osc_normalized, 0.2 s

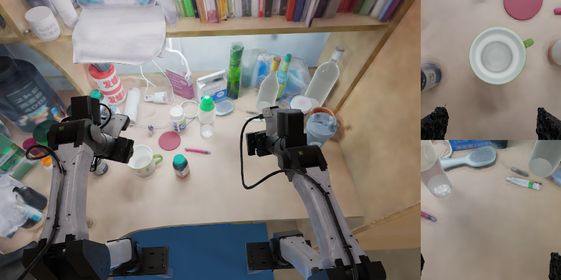R 316 -185 223, 69 16 -71, 20 -98 -4, 94. L 283 248 226, 35 -7 -93, -26 -96 -2, 70. Camera -88 -14 897, 51 -1 -86, -4 -100 -1

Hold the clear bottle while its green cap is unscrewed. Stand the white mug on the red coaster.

[0.061, 0.121, -0.088, 0.032, -0.124, 0.059, -1.00, 0.005, -0.029, -0.088, 0.034, 0.024, -0.090, -0.34]
